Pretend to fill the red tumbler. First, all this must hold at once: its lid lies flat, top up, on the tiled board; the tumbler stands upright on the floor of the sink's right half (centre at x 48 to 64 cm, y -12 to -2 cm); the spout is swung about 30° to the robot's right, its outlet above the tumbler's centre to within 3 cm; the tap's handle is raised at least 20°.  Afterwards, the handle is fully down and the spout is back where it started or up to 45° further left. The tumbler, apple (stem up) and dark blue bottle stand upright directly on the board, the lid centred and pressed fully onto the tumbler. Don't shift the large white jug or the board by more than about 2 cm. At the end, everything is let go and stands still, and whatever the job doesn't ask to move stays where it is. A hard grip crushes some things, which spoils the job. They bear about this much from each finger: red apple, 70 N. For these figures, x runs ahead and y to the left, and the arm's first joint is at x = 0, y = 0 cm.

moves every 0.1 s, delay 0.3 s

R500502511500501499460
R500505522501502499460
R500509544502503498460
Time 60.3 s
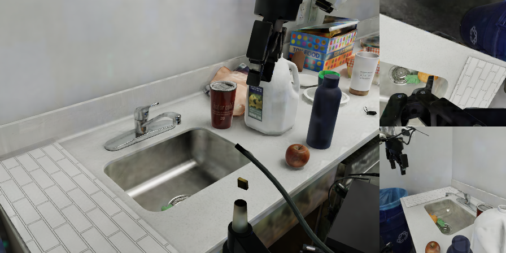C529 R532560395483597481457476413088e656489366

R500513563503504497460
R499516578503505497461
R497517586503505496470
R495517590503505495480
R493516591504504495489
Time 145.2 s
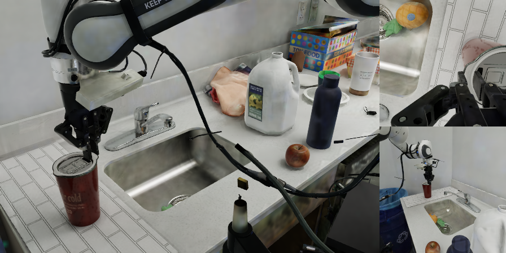C529 R448603406500600500443500418016e565512391

R499502499500500500505
R499502498
R500501498
R500501498
R500501498
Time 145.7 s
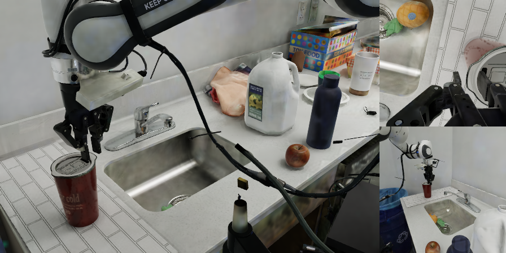C529 R448603406500600501443501418028e565512391

R500501498
R500501498
R500501498
R500501498
R500501498
R500491498
R501481498
R499472494499500500540
R497464491499500500540
R490467482499500500540
R485474475499500500537
R484487476499500500528
R485498480499500500519
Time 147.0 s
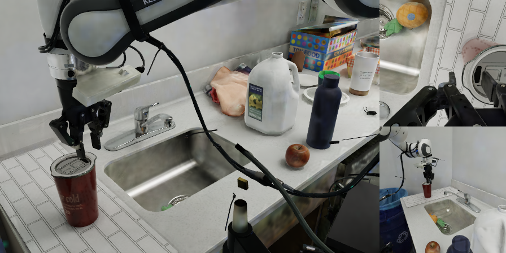C529 R448600405501600501443501418039e565512391

R489504490499500501510
R493505497
R495503502
R495500502
R495497502
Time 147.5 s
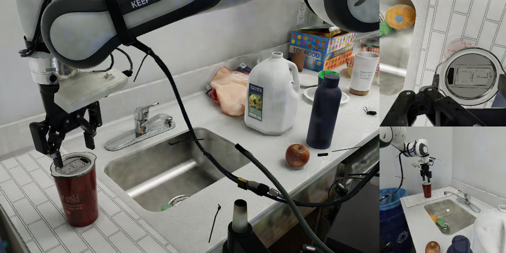C529 R443600397501600500443501418076e561516388

R497497502
R497499502
R498502502
R498504502
R498506502
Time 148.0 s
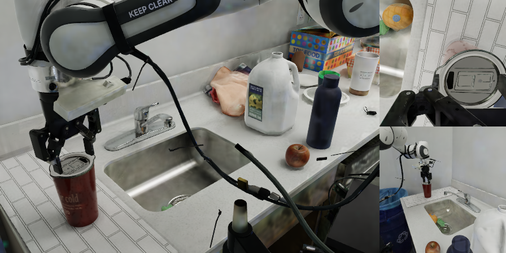C529 R443603397502600500443501418076e560518388

R498506502
R499506502
R499506502
R499506502
R499506502
R499506502
R499506502
R499506502
R499506502
R499506502
R499506502
R499506502
R499506502
R500495503
R500484503
R517475510500501501512
R533465517500503501512
R557469526500504501510
R578474532499505501500
R593482534499506501500
R602489533498506502500
R606493530498505502500
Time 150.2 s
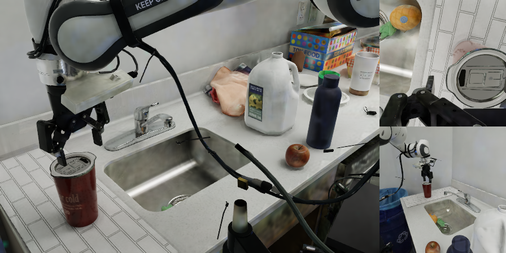C529 R447601402502600501441502419088e565513389

R608494527498505502500
R607495526497504503500
R606495525497504504500
R604496525497504504500
R603496524498504504500
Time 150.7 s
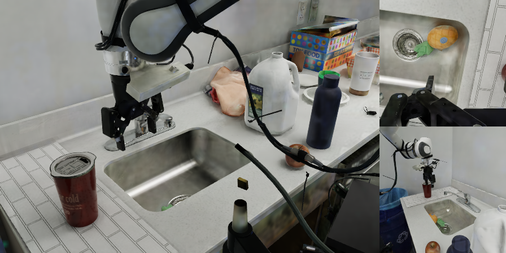C529 R476602416504600502434504425088e584496390

R600497523498504504500
R598497523498504505500
R597498523498503505500
R596498524499503505500
R595499524500503505500
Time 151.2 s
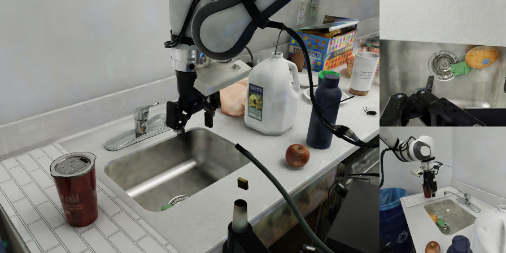C529 R508604428504600501427504431088e605486389

R594500524500503505500
R593501523501503505500
R592501523501503505500
R587502521501503505500
R582502519501502505500
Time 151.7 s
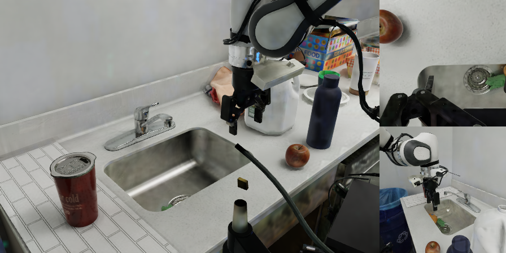C529 R540607441504600499422503438088e624482385

R567507513501501505500
R554513508501500504500
R535517501501499504500
R521520496501498504500
R511514494501497503500
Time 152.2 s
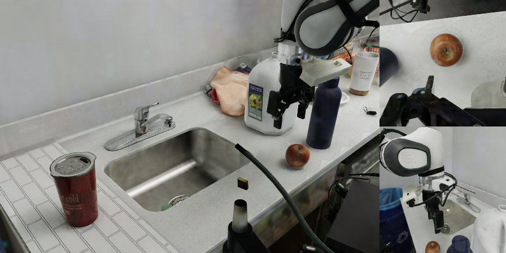C529 R569610451503600499417502444088e638483380

R507508494501497503500
R505504495501497502500
R505501496501497502500
R505501496501497502500
R505501496501497502500
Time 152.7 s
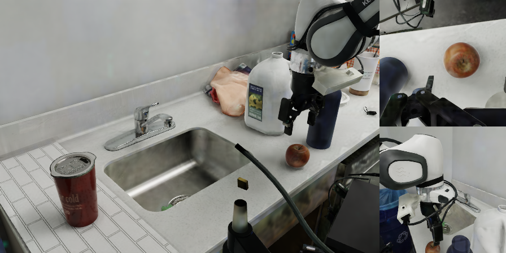C529 R575615452502600499417501445088e639483379

R505500496501497502500
R504499496
R502497496
R500496497
R499497498
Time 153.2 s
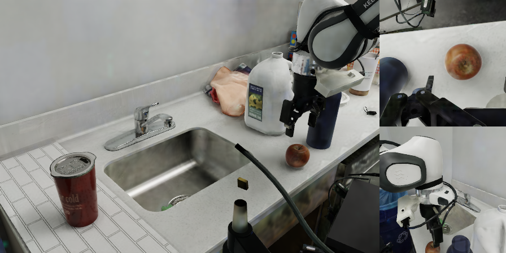C529 R576616452501600499418501443088e640483379

R499498499
hold
hold
hold
hold
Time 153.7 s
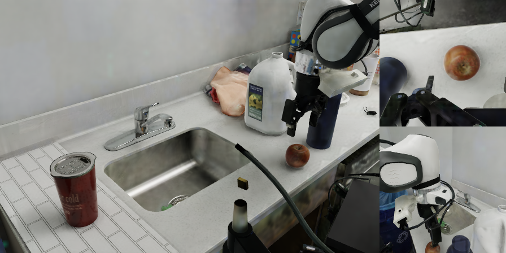C529 R576615451500600500419500442088e641483377

R501508501
R500515501
R500522502
R500528503
R500531504
R500531505
R500531505
R499531505
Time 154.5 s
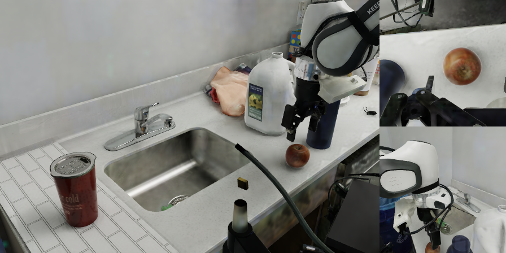C529 R576619450500600501419500442088e639483379

R499529504
R498527504
R497520503
R496513502
R496508502
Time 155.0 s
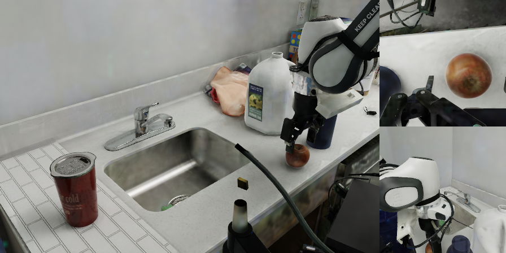C529 R577628451500600501419501442088e631482386

R495505502
R495503502
R495503502
R495503502
R496503503
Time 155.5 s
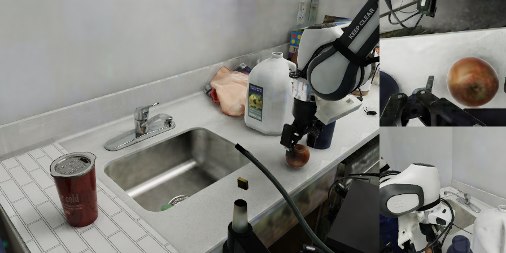C529 R577632451501600501419501442088e627482389

R498502503
R499501503
hold
hold
hold
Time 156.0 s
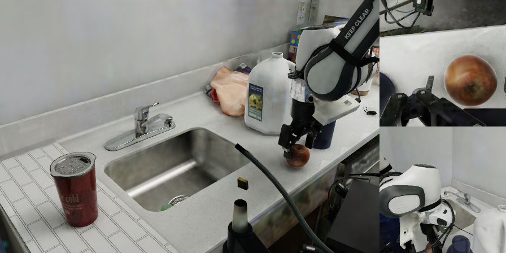C529 R576633451500600500419500442088e626483390

hold
hold
R500499499500500500460
R500499499500500500460
R500499499500500500460
R500499499500500500460
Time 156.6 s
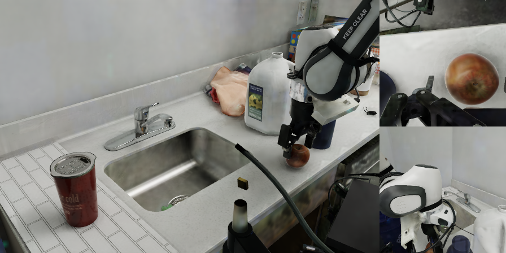C529 R576633452500600500419500442087e625483390

R500499499500500500460
R501499499500500500460
R501499499500500500460
R501499499500500500460
hold
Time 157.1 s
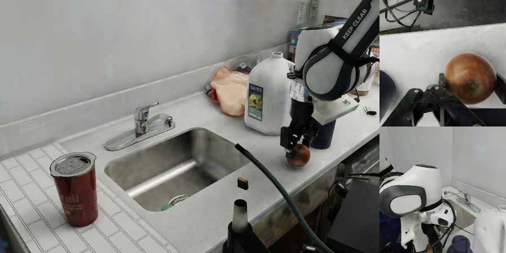C529 R576633452500600500419500442063e625483390

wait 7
R501488499
R501477499
R494457494
R487441491
R467445477
R452456465502502501490
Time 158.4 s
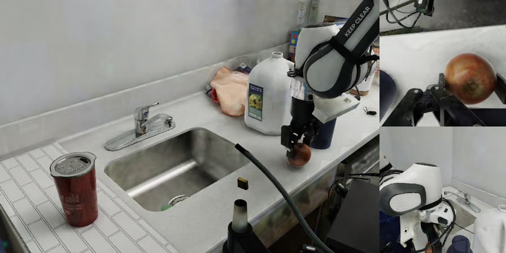C529 R576630451501600499419500441064e628483388

R439474453
R432488445
R428495444499503499490
R427498445499503498490
R425500447498503498490
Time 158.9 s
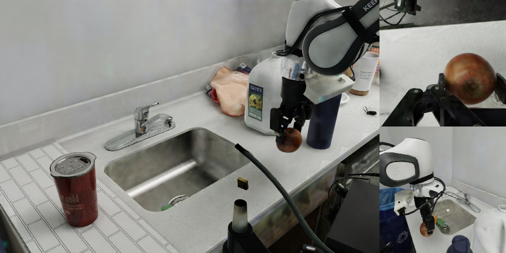C529 R562615441499600501420500440064e638483378

R424502448498503498490
R422504447498503497490
R421505447498503497490
R420505445498503497490
R420506444497503497490
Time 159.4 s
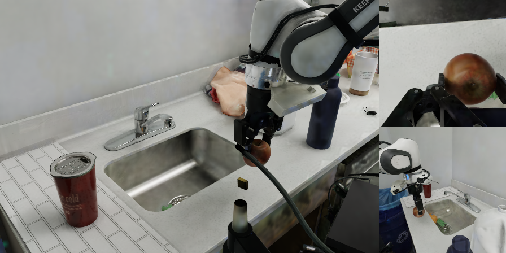C529 R538611420498600502420499440064e631482379

R420506443497503497490
R419507443497503497490
R419507443497503497490
R418508444498503497490
R419509445499503497490
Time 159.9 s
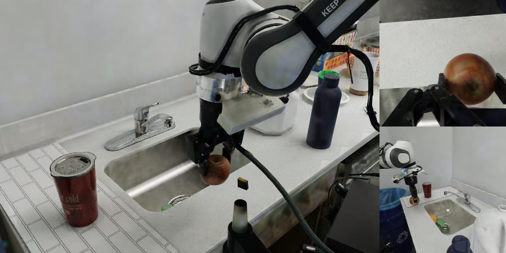C529 R512610400498600502420499440064e614483381

R419511446499503497490
R428524453500503497490
R437536460500503497490
R455546474500502497490
R469550484500502497490
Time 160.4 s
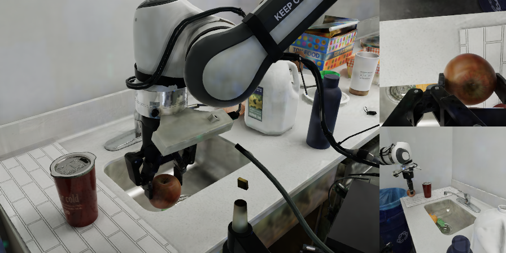C529 R486608381498600500420498441064e595489383

R479543493
R483534496
R486527497
R487523497
R488522497
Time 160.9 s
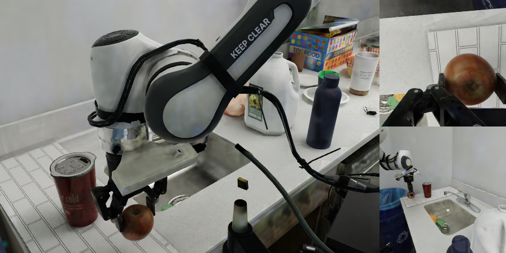C529 R476620373501600500420501441064e580497383

R489522497
R489522497
R489522497
R490521497
R490519497
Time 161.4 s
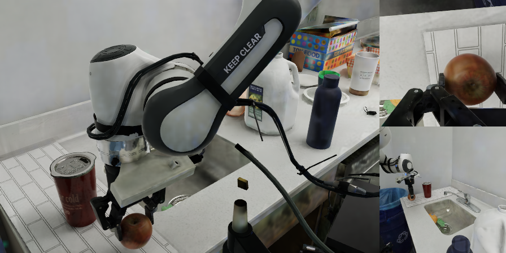C529 R475625373501600499420501441064e577500384

R490518497
R490517497
R490515497
R490514497
R490513497
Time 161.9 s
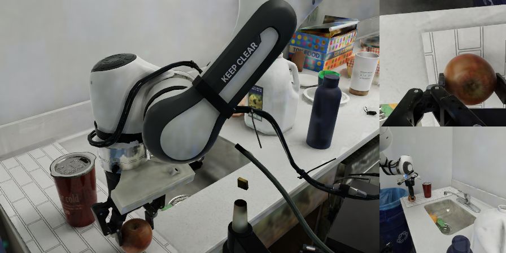C529 R475629373501600499420501441064e575501384

R490512497
R490512497
R490512497
R492511497
R494508498
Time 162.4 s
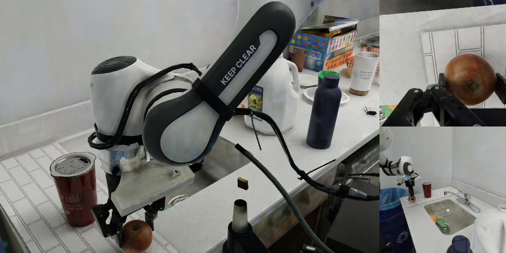C529 R475629373501600499419501441064e575502384

R496504499
R498502500
R500503501
R501503501
R502502501
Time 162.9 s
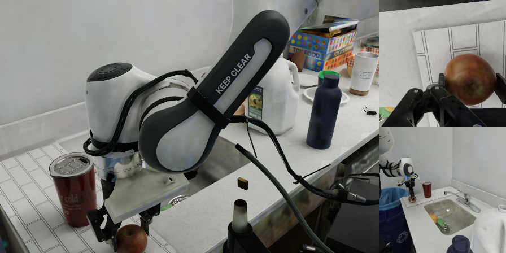C529 R472631372500600500418500442064e573503383

R502502501
R502502501
R502502501
R502502501
R502502501
R502502501
R502502501500500500525
R502502500500500500525
R502502501500500500525
R501500500500500500518
R500495499500500501510
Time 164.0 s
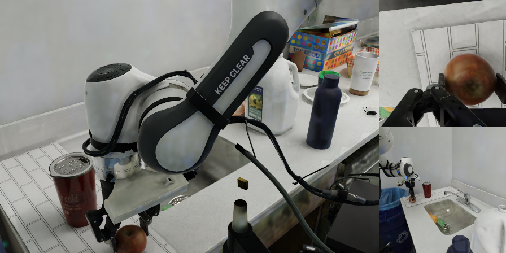C529 R472632372500600500418501442066e572504383

R499490498
R500490498
R501490498
R501492498
R503495498
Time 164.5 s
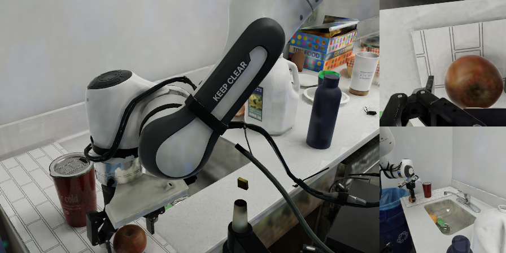C529 R472634373501600500418501442088e571505384

R504498499
R505500500
R505501500
R504501500
R503489500
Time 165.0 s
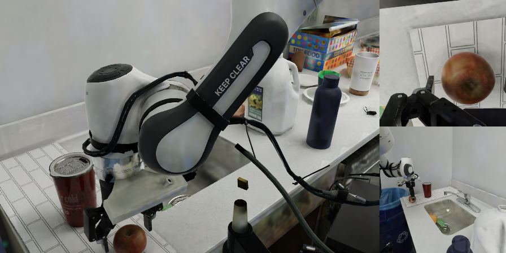C529 R471632372499600500419499442088e572504383

R502477500
R506456504500502500483
R510440508500503500483
R528442524500508500485
R546451538501512500495
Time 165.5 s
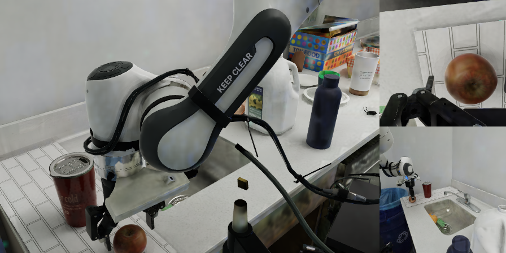C529 R472630373500600501418501442087e574502383

R562464551502515500500
R570473556502517501500
R573476556502518501500
R573475554502518502500
R571474553502518503500
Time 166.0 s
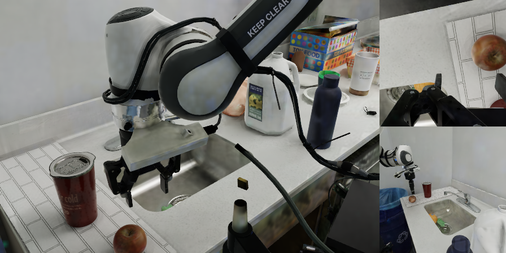C529 R483611384501600505413503452070e590492383

R570473552503518503500
R569473552503517503500
R568473553503517502500
R568472555504517502500
R567472556505517502500
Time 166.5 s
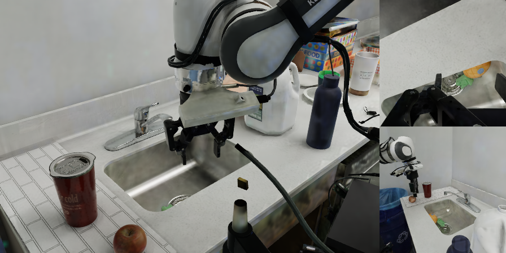C529 R510603404503600509404505473070e613484382

R566472556505517502500
R565472555505517503500
R565472555505516503500
R564472555505516503500
R564472555505516502500
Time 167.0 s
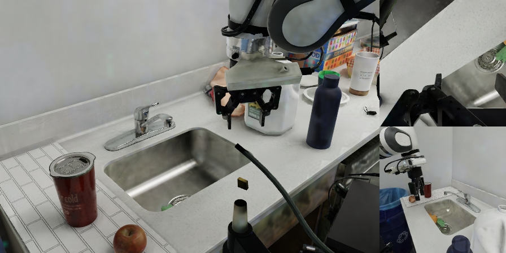C529 R536594425505599513400506495070e635483376

R563473555505516502500
R563473555504516502500
R563473556504516502500
R563473557504515502500
R562473557504515501500
